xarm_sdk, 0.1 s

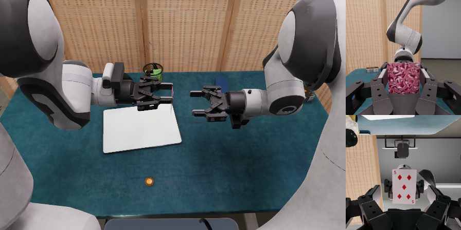R 435 -61 223, -3 100 -1, -100 -3 0, 76. L 433 22 266, 3 -100 -1, -100 -3 2, 52. Camera -111 13 769, 67 -1 -74, 1 -100 2
right.set_servo_cartesian([434.9, -60.8, 222.8, 161.3, 89.2, -107.1])
right.set_gripper_position(763)
left.set_servo_cartesian([432.5, 22.4, 265.8, 117.3, -88.8, -25.4])
left.set_gripper_position(523)

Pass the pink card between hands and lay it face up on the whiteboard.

right.set_servo_cartesian([436.0, -60.7, 221.4, 83.9, 89.8, -184.4])
right.set_gripper_position(764)
left.set_servo_cartesian([432.2, 26.3, 265.7, 209.4, -89.7, -117.9])
left.set_gripper_position(338)
